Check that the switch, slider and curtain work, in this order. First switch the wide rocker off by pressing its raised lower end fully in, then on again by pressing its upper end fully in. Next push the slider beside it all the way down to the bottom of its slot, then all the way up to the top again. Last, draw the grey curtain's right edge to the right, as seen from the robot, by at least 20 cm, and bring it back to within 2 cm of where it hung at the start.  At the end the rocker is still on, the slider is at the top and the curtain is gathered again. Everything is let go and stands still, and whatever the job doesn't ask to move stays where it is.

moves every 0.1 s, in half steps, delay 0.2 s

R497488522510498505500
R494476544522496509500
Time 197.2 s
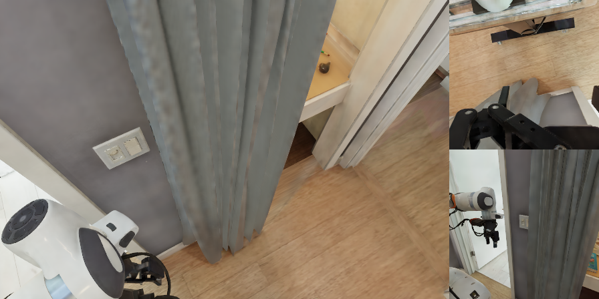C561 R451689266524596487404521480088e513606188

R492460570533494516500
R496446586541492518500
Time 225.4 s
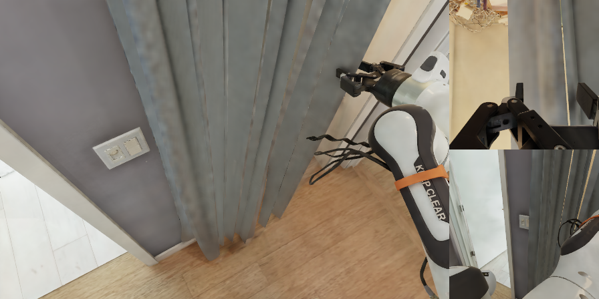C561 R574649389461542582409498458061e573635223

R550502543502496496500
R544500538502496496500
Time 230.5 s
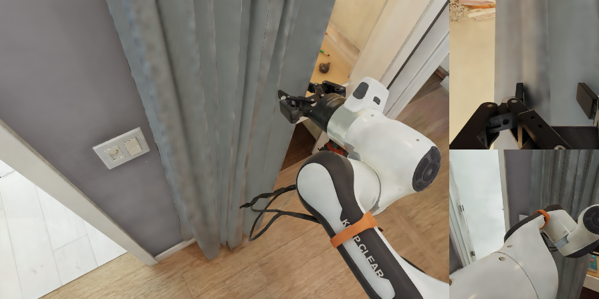C561 R533646370458541581412501453061e565627203

R495516480496506502500
R505514480496506502500
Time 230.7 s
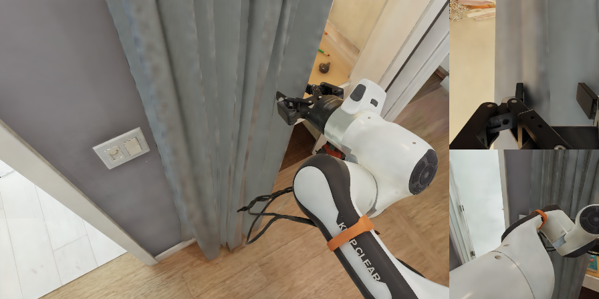C561 R533646369458541581411501454061e565627203

R524504467496506502500
R542494456
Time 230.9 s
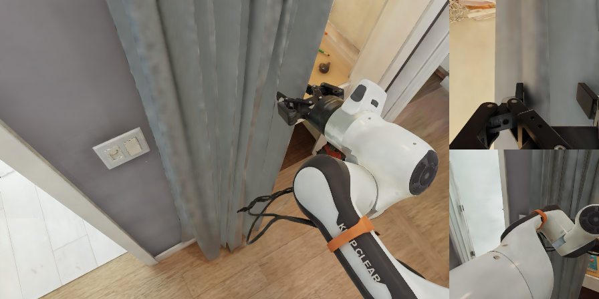C561 R533646369458541581411501454061e565627202

R547482434
R544476420
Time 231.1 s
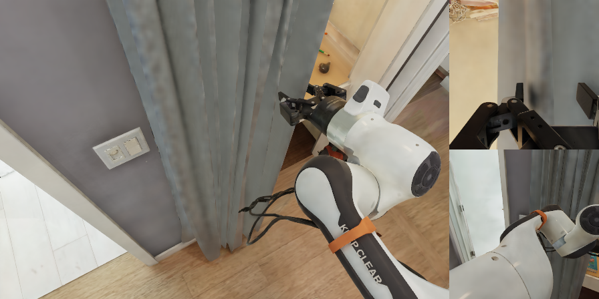C561 R536646368460541582410501455061e564627200

R534474418
R515486435
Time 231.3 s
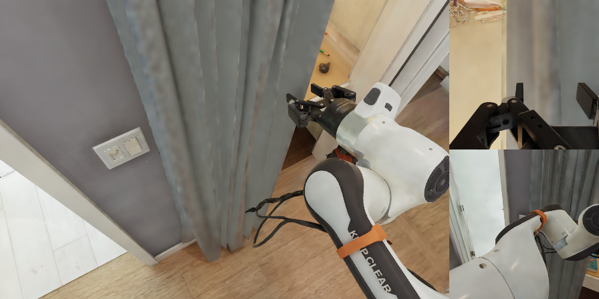C561 R541644364461542582410500456061e564628196

R505492444498498500528
R496498452498498500528
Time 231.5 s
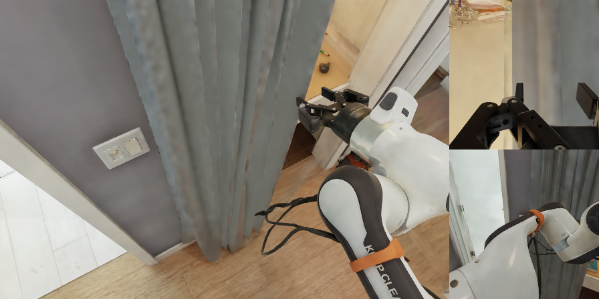C561 R544641361461542582410500457061e564630193

R494502454498498500525
R494502454498498500516
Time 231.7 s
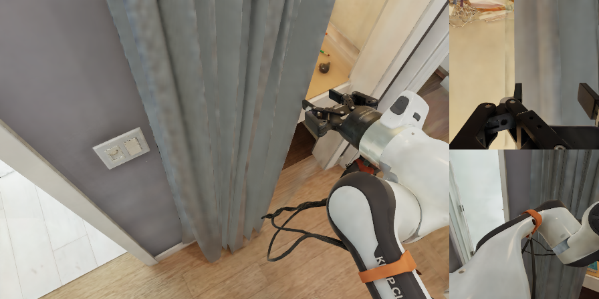C561 R546639357461541582410500457072e564631190

R494506456498498500508
R494508460
